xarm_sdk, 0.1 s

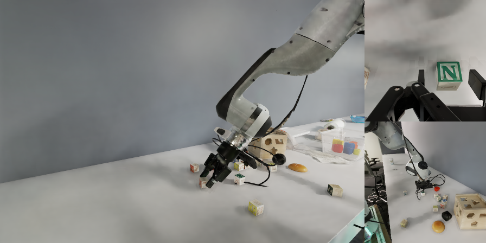R 540 105 23, 30 54 -79, -87 49 0, 62. Camera 142 590 372, 73 -66 -19, -67 -74 1
arm.set_servo_cartesian([539.6, 105.4, 22.5, -179.8, 37.9, -119.1])
arm.set_gripper_position(602)

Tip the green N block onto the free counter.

arm.set_servo_cartesian([537.4, 105.9, 22.7, -180.0, 38.0, -119.2])
